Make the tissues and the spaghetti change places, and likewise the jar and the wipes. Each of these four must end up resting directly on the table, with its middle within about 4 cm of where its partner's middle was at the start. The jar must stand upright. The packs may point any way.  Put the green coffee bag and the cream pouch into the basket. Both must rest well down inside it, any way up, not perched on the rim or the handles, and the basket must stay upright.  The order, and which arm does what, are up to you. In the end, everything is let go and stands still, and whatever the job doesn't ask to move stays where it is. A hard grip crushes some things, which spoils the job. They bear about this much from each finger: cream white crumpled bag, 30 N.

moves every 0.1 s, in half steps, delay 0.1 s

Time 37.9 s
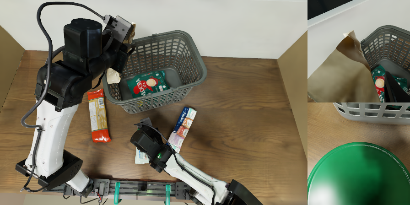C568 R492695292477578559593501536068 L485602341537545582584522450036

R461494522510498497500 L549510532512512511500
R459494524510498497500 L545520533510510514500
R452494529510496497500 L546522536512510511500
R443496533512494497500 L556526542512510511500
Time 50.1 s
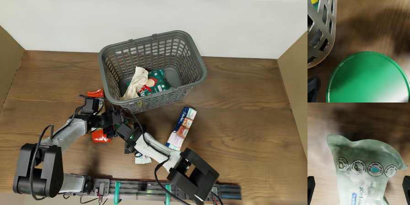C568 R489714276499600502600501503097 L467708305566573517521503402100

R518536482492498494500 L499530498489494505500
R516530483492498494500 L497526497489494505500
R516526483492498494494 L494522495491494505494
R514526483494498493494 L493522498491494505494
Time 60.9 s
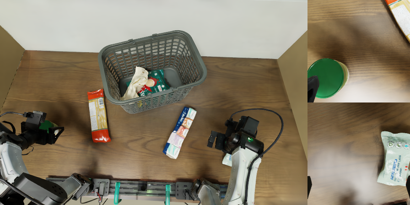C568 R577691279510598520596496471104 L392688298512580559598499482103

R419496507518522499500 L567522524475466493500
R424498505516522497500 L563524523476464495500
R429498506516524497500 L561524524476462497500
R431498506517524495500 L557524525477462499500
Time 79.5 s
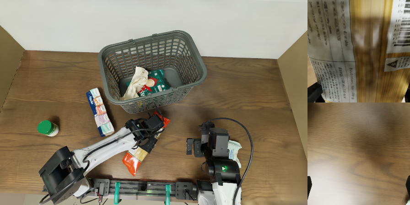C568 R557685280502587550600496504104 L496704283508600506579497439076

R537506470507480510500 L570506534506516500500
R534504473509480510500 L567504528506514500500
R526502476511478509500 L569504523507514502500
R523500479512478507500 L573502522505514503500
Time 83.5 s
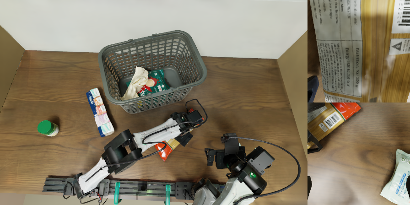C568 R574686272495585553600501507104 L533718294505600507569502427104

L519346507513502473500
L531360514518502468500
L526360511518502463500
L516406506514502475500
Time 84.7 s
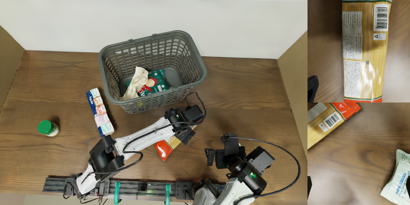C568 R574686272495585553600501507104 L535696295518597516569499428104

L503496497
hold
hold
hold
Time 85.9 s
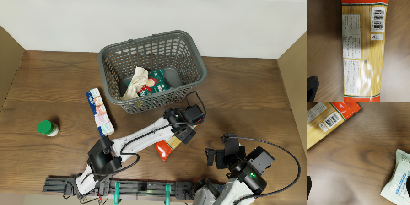C568 R574686272495585553600501507104 L535694295520597516568498427104

hold
hold
hold
hold
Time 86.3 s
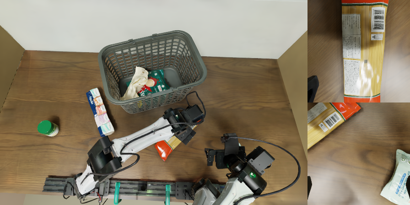C568 R574686272495585553600501507104 L535694295520597516568498427104

done
